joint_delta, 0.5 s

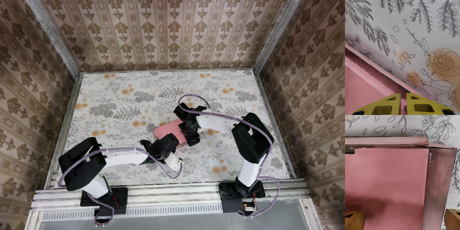R joints 41 105 66 -44 1 106, 267 -82 37, 11 6 -99, -91 -40 -12, 66. L joints -62 91 43 -12 -9 78, 191 7 41, 37 -36 -86, -58 63 -51, 0. Camera -146 25 935, 52 -3 -86, -5 -100 1

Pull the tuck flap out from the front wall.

R501502496486498501501 L501502514503504499500
